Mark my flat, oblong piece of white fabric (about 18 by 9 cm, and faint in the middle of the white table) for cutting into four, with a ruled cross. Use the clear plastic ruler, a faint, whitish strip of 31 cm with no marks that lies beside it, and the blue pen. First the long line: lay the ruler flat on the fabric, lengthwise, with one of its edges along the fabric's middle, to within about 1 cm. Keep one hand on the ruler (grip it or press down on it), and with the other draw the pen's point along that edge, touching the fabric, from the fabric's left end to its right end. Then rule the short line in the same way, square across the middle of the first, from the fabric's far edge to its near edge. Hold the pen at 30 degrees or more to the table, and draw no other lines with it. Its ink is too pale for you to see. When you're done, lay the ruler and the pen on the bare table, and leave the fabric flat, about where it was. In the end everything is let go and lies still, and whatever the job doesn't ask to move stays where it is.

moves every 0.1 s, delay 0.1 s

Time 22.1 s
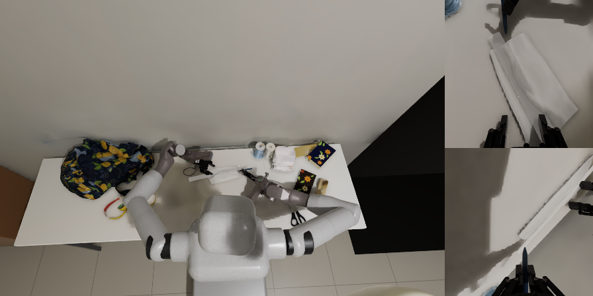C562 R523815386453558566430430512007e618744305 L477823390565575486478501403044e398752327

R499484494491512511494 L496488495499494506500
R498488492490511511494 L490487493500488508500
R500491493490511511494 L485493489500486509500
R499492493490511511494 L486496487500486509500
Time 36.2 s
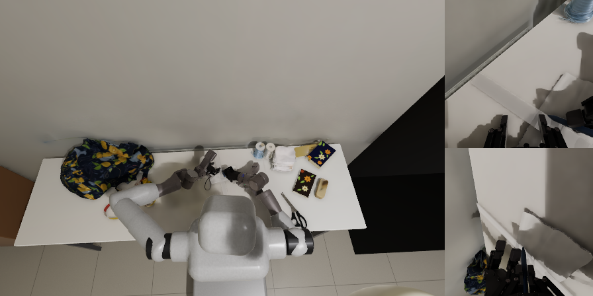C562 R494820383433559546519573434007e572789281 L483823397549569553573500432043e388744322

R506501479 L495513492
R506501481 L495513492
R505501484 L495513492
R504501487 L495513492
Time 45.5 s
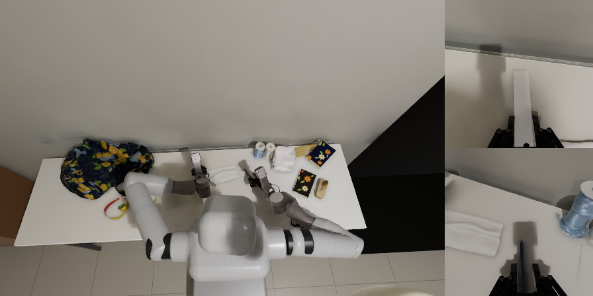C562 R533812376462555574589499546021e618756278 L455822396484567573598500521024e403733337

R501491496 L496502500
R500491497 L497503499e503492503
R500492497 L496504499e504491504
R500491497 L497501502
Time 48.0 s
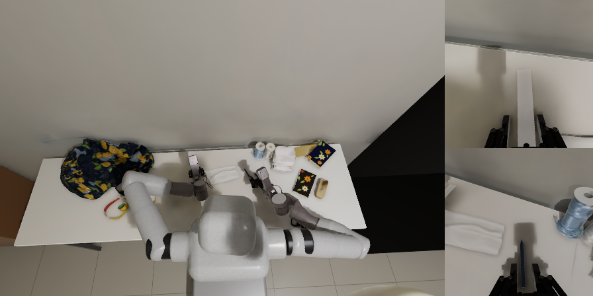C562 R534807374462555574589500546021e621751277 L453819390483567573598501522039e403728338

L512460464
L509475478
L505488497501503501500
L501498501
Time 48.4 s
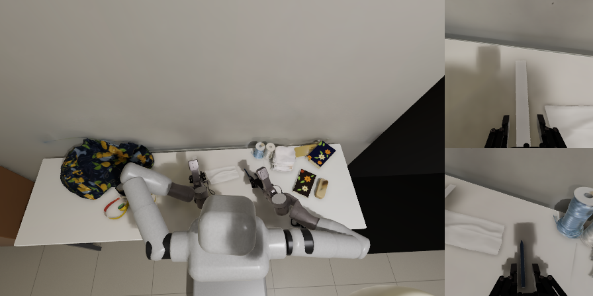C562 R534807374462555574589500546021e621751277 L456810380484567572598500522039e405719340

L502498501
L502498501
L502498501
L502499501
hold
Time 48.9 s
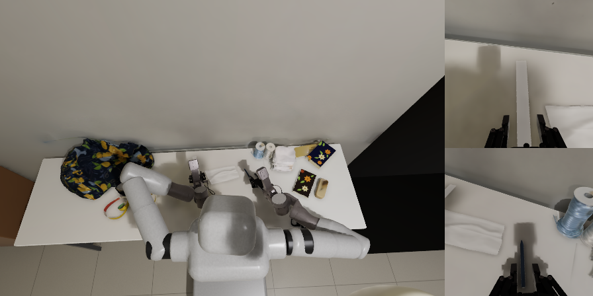C562 R534807374462555574589500546021e621751277 L456809380484567572598500521039e405718340

hold
hold
hold
hold
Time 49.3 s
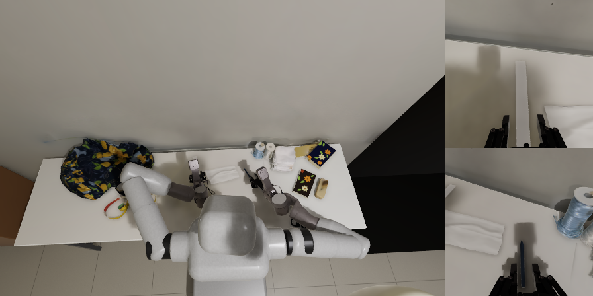C562 R534807374462555574589500546021e621751277 L456809380484567572598500521039e405718340

hold
hold
hold
hold
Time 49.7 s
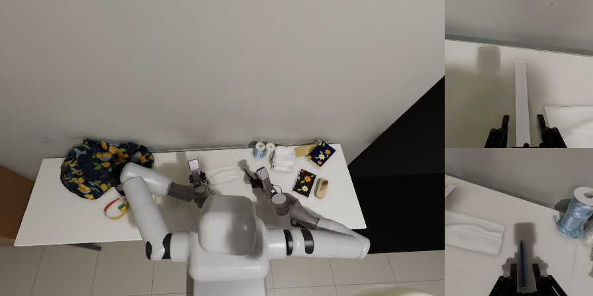C562 R534807374462555574589500546021e621751277 L456809381484567572598500521039e405718340

hold
hold
hold
hold
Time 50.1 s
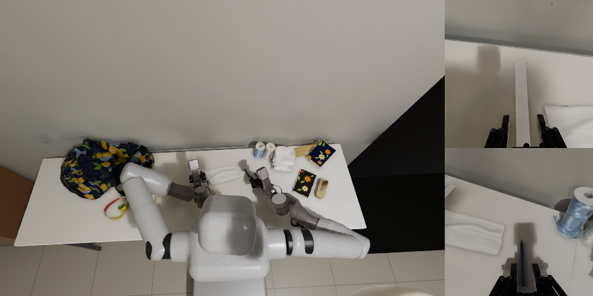C562 R534807374462555574589500546021e621751277 L456809381484567572598500521039e405718340

done
